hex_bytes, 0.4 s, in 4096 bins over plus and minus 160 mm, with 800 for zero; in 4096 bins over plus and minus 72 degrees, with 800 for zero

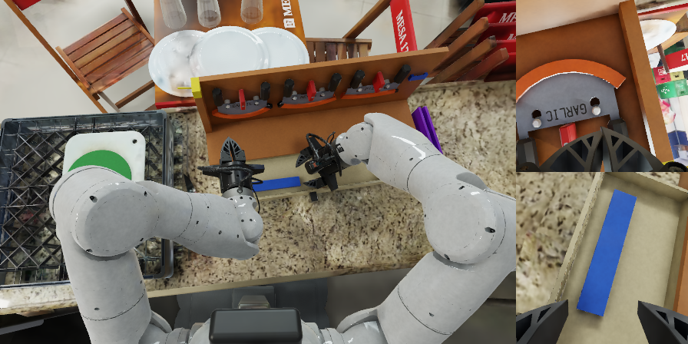R 145 873 273, -48 88 -6, -41 -16 90, 49. L -63 771 325, -16 31 94, -97 -20 -10, 6. Camera 974, 1 95 30, 100 -1 0

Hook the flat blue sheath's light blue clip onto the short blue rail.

9658B388487B73D45D70B9139FD6BC88598AB5AD6D
